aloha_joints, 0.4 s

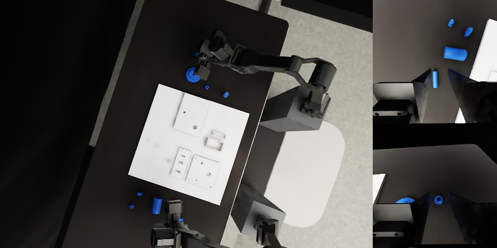R joints -3 113 62 9 1 0, 500 -277 44, 74 -5 -67, -5 -100 1, 36. L joints 17 97 65 -37 -2 -5, 358 366 75, 33 14 -93, 38 -92 0, 33. Camera 414 40 1196, 2 -4 -100, -93 -38 0
[0.301, 1.695, 1.134, -0.646, -0.032, -0.086, 0.39, -0.049, 1.969, 1.076, 0.158, 0.009, -0.006, 0.42]

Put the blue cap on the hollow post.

[0.290, 1.785, 1.223, -0.614, -0.030, -0.071, 0.40, -0.049, 1.969, 1.076, 0.158, 0.009, -0.006, 0.41]
